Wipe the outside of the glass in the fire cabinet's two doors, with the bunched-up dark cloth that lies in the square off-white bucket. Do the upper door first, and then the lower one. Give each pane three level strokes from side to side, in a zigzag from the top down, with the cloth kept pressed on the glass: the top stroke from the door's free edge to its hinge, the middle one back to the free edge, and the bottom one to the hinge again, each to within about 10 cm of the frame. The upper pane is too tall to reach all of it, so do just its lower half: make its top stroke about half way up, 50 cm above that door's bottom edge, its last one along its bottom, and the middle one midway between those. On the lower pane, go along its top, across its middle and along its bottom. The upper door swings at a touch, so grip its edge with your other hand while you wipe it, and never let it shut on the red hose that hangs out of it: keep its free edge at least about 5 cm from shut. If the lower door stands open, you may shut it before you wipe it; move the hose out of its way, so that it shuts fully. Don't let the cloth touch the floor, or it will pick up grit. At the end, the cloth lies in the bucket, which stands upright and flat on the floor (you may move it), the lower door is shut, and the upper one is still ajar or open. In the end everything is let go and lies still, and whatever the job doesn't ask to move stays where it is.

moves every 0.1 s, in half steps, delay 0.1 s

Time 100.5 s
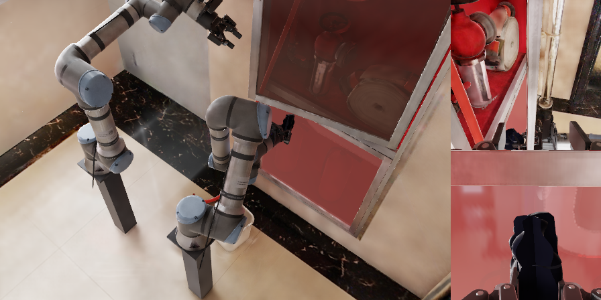C553 R574878574561528574577500437036 L515768587579547461456500410066

R542498469
R541498468
R541498468
R541498468
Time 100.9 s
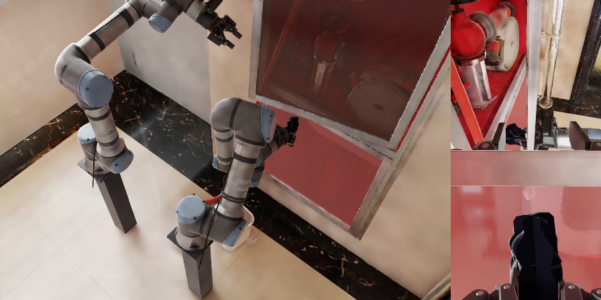C553 R579878570561528574577500437036 L515768587579547461456500410066

R542498469
R542498469
R542498469
R541498468
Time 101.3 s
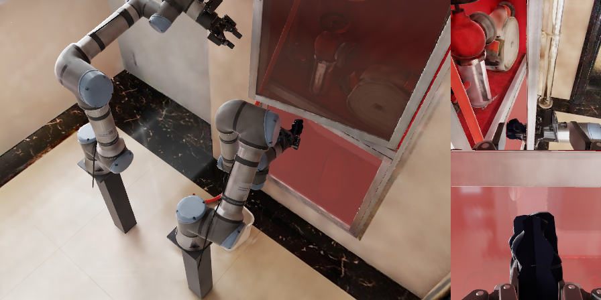C553 R584878566561528574577500437036 L515768587579547461456500410066

R541498468
R541498468
R541500468
R541500468
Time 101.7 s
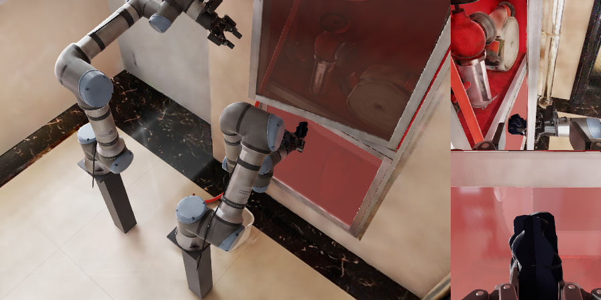C553 R588878562561528574577500437036 L515768587579547461456500410066

R540500470
R540500470
R539500469
R541498468
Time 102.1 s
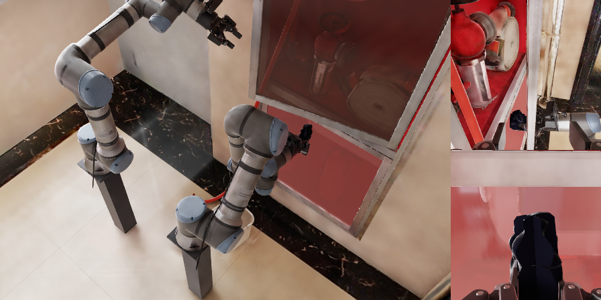C553 R593878559561528574577500437036 L515768587579547461456500410066

R541498468
R541498468
R541498468
R539498469
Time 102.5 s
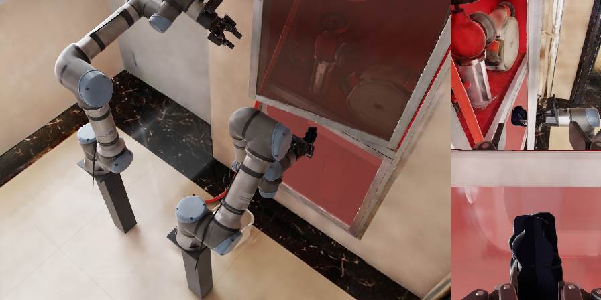C553 R598878555561528574577500437036 L515768587579547461456500410066

R539500469
R539500469
R539500469
R541500468
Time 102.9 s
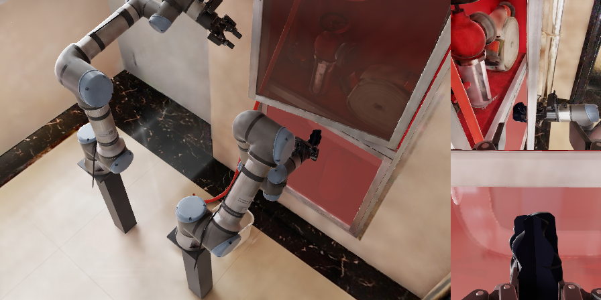C553 R602878551561528574577500436036 L515768587579547461456500410066

R541500468
R539498469
R539498469
R539498469
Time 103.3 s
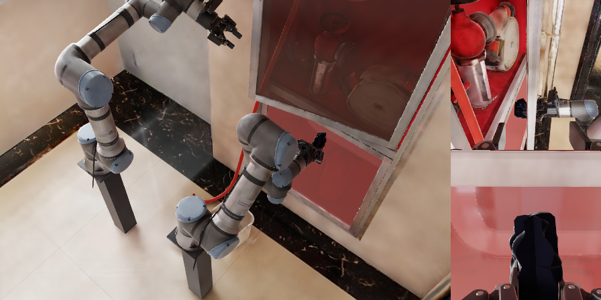C553 R607878547561528574577500436036 L515768587579547461456500410066

R539500469
R539500469
R539500469
R539500469
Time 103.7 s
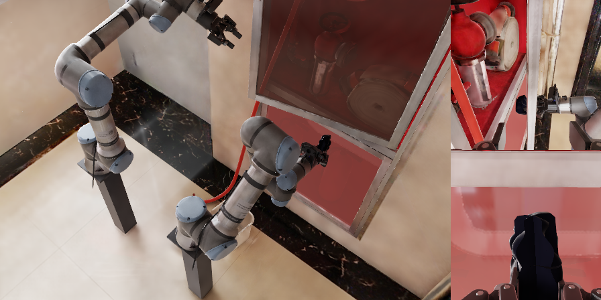C553 R612878543561528574577500436036 L515768587579547461456500410066

R539500469
R539500469
R539498469
R539498469
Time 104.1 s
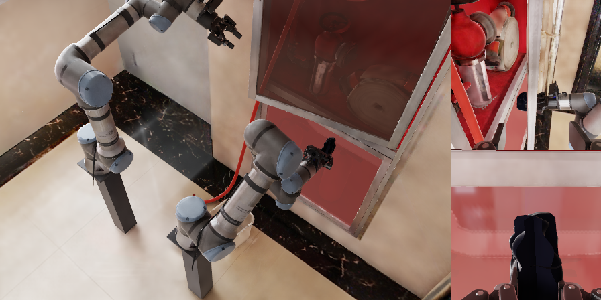C553 R616878540561528574577500436036 L515768587579547461456500410066

R539498469
R539500469
R539500469
R539500469
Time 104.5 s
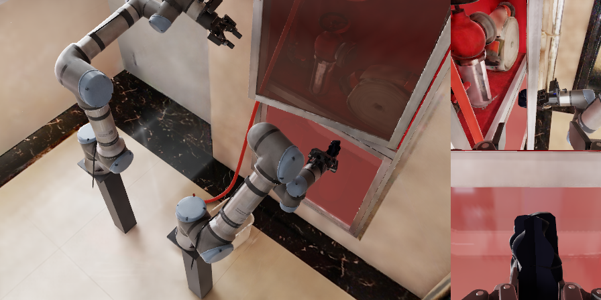C553 R621878536561528574577500436036 L515768587579547461456500410066

R539500469
R539500469
R539500469
R539498469
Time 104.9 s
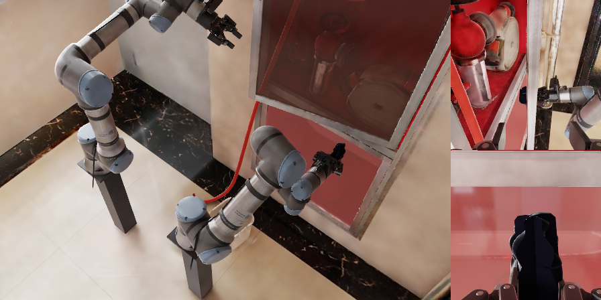C553 R625878532561528574577500436036 L515768587579547461456500410066

R539498469
R539498469
R539500469
R539500469
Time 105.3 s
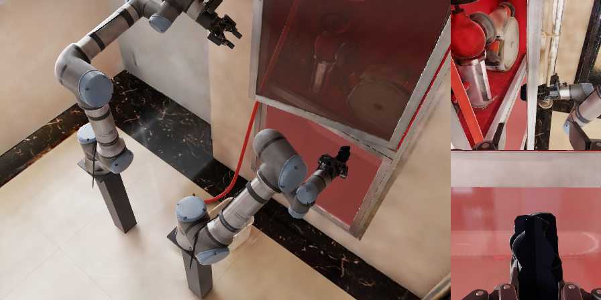C553 R630878528561528574577500436036 L515768587579547461456500410066

R539500469
R539500469
R539500469
R539500469
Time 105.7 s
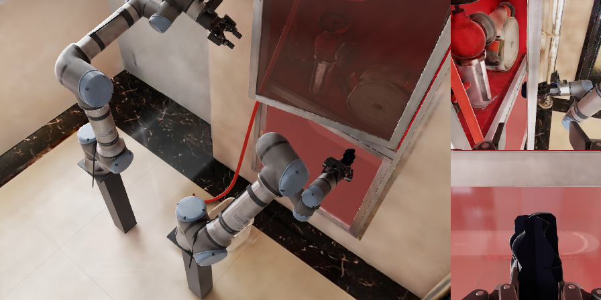C553 R635878525561528574577500436036 L515768587579547461456500410066

R539500469
R539500469
R539498469
R539498469
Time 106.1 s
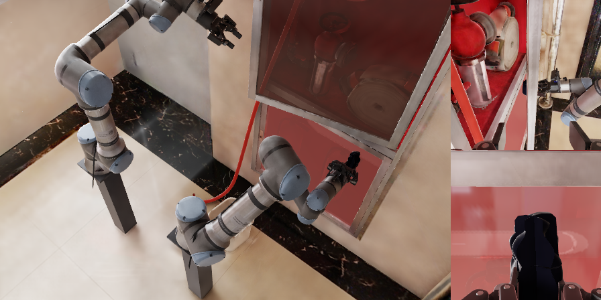C553 R639878521561528574577500436036 L515768587579547461456500410066

R539498469
R539500469
R531512475
R523524481
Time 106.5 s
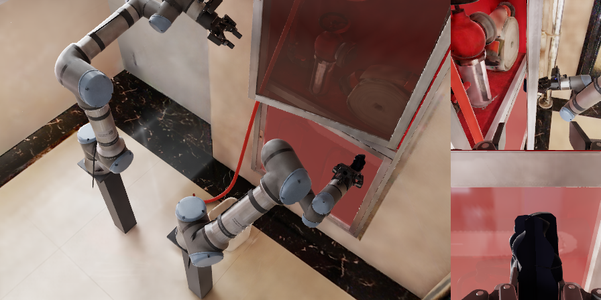C553 R644878517561528574577500436036 L515768587579547461456500410066

R517534486
R513542490
R511544491
R509546493
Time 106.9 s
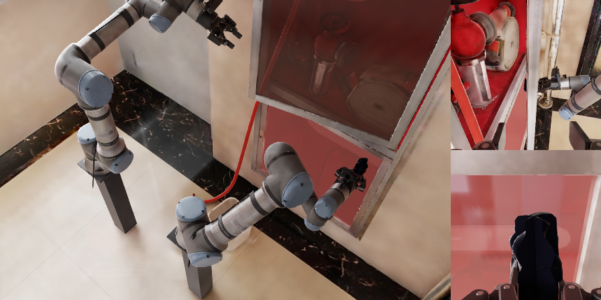C553 R647882515561528574577500436036 L515768587579547461456500410066

R508548494
R506542495
R505542496
R503542498
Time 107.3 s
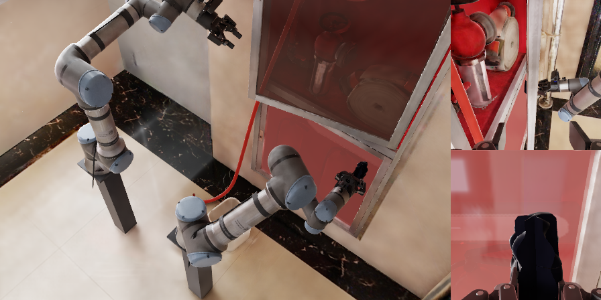C553 R648887514561528574577500436036 L515768587579547461456500410066

R502544499
R500546500
R500548500
R498550501
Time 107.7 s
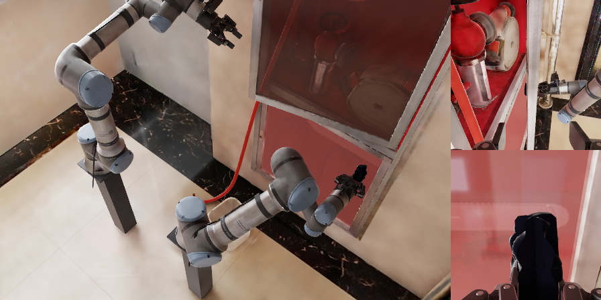C553 R648892514561528574577500436036 L515768587579547461456500410066

R500550503
R500540503
R501540502
R498540501
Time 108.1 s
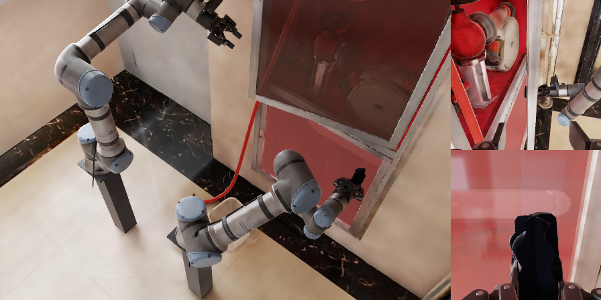C553 R648898514561528574577500436036 L515768587579547461456500410066

R498544501
R498546501
R498548501
R500550503
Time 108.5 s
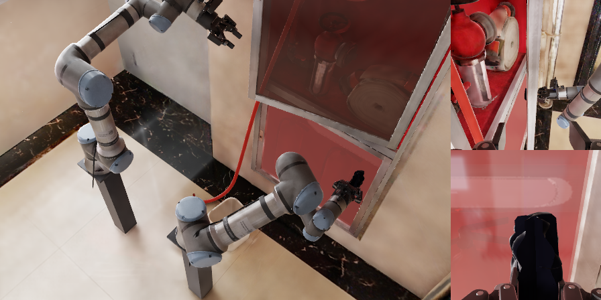C553 R648903514561528574577500436036 L515768587579547461456500410066

R500550503
R500540503
R500540503
R498540501
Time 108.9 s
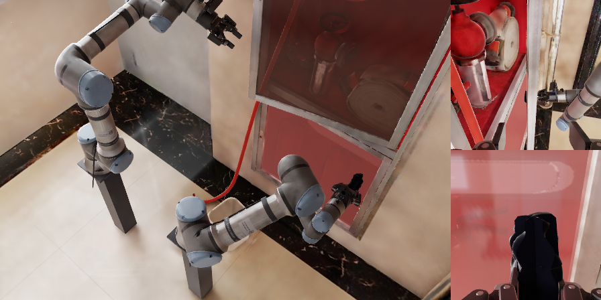C553 R648909514561528574577500436036 L515768587579547461456500410066

R498544501
R498546501
R500548503
R500550503
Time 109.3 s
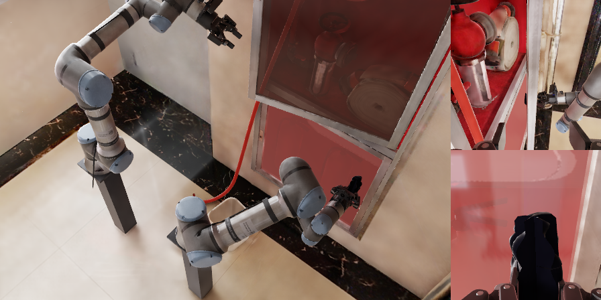C553 R648914514561528574577500436036 L515768587579547461456500410066

R500550503
R500540503
R497540502
R494540505
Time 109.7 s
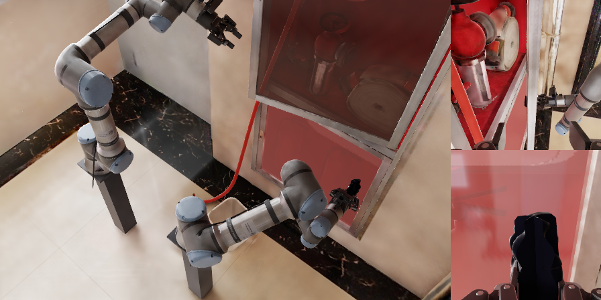C553 R648920514561528574577500436036 L515768587579547461456500410066

R492542506
R492546509
R492546509
R490548510
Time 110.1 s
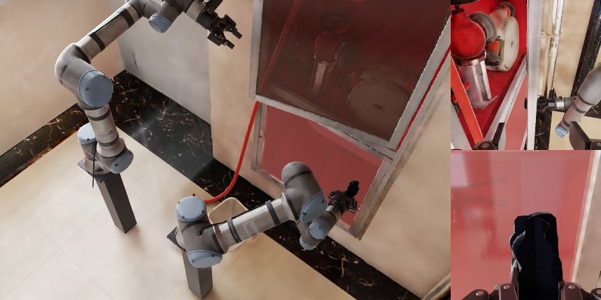C553 R647925514561528574577500436036 L515768587579547461456500410066

R490548510
R492540509
R484530515
R478518520
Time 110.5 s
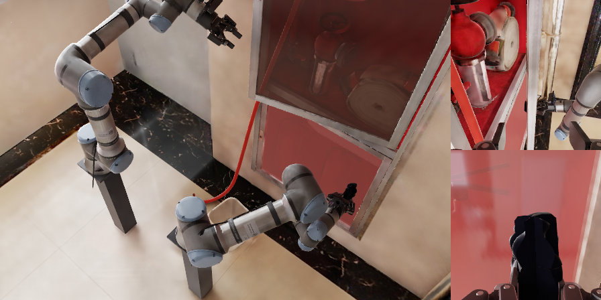C553 R647930515561528574577500436036 L515768587579547461456500410066

R470510527
R464506532
R461502534
R459500535
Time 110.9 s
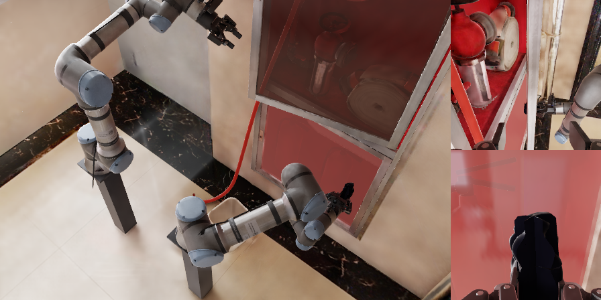C553 R644932517562528574577500436036 L515768587579547461456500410066

R459500535
R459498535
R461496534
R461494534
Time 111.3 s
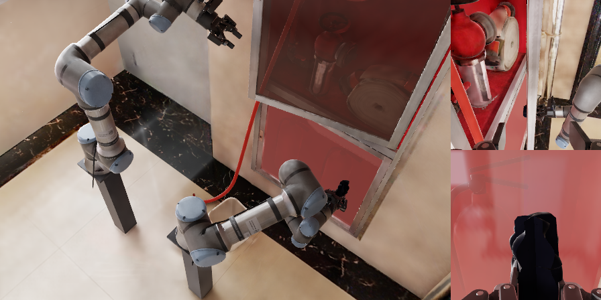C553 R639933521561528574577500436036 L515768587579547461456500410066

R461494534
R462494536
R462494536
R462494536
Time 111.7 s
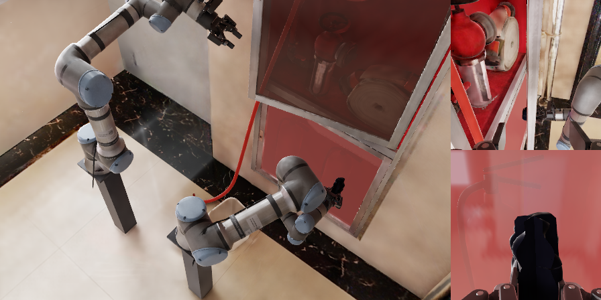C553 R634933525561528574577500436036 L515768587579547461456500410066

R461494534
R459494535
R459492535
R459492535
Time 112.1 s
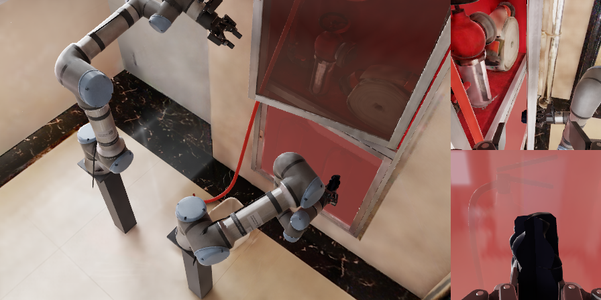C553 R630933529561528574577500436036 L515768587579547461456500410066

R461492534
R462494536
R462494536
R462494536
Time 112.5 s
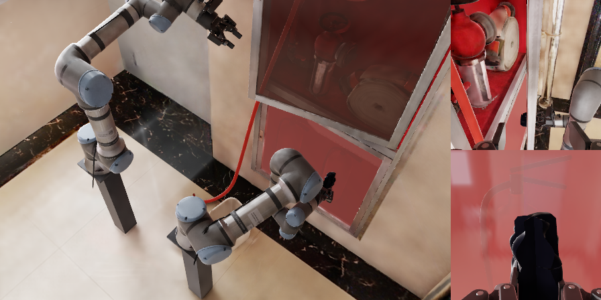C553 R625933532561528574577500436036 L515768587579547461456500410066

R461494534
R459494535
R459494535
R459494535
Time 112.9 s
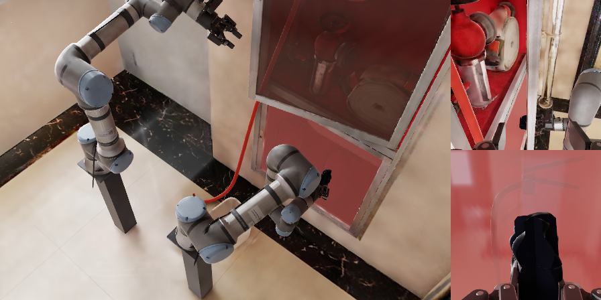C553 R621933536561528574577500436036 L515768587579547461456500410066

R459496535
R459496535
R459496535
R459496535
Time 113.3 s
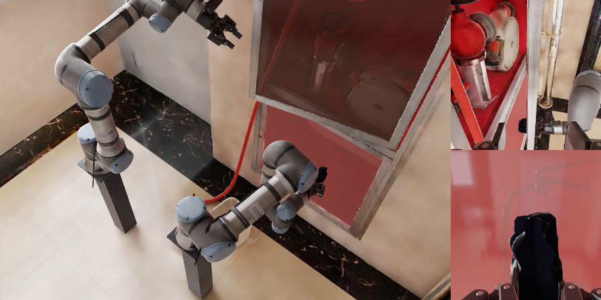C553 R616932540561528574577500436036 L515768587579547461456500410066

R459498535
R459498535
R459498535
R459498535
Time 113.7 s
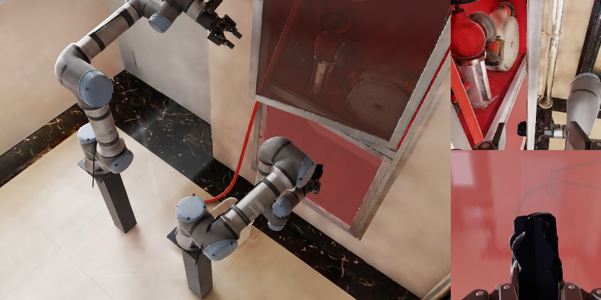C553 R611932544562528574577500436036 L515768587579547461456500410066

R459498535
R459498535
R457498536
R457498536
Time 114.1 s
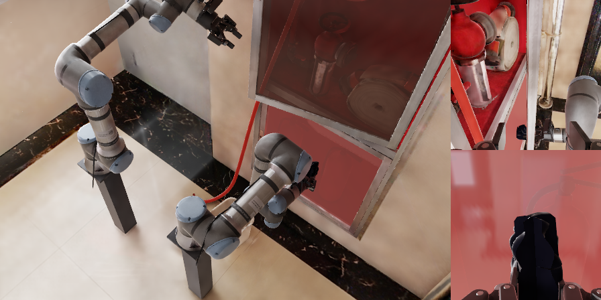C553 R607932547562528574577500436036 L515768587579547461456500410066

R457498536
R459498535
R459498535
R459498535
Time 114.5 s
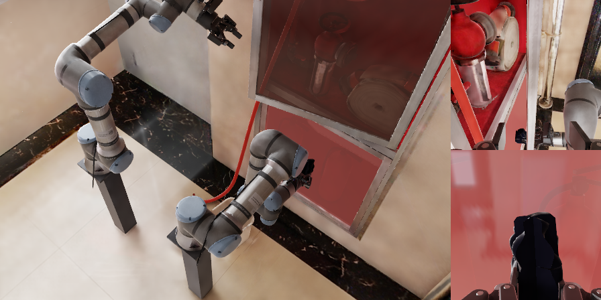C553 R602932551562528574577500436036 L515768587579547461456500410066

R459498535
R459498535
R457498536
R457498536
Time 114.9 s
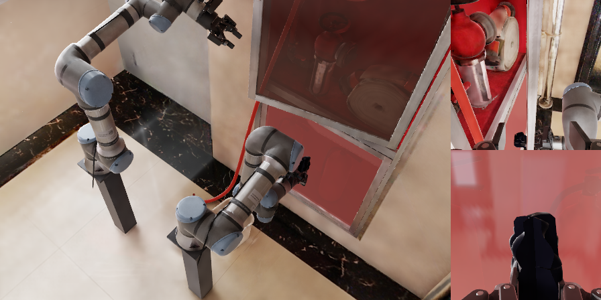C553 R598932555562528574577500436036 L515768587579547461456500410066

R457498536
R459498535
R459498535
R459498535
